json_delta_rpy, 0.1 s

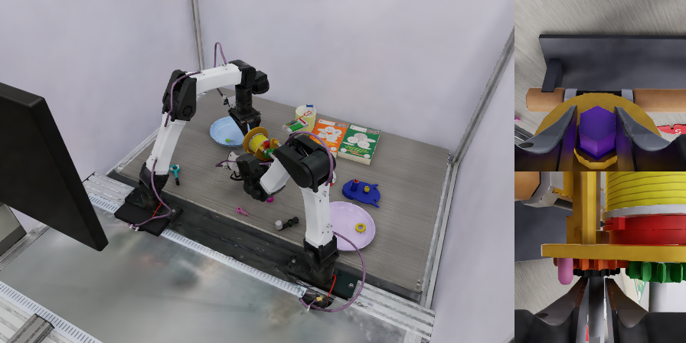R 281 0 95, 90 31 -31, 38 -20 90, 12. L 360 119 132, 0 0 -100, 87 -49 0, 24. Camera -623 -412 1006, 65 33 -69, 45 -89 0

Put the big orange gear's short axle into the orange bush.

{"right": {"grip": 0.35}, "left": {"grip": 0.00}}
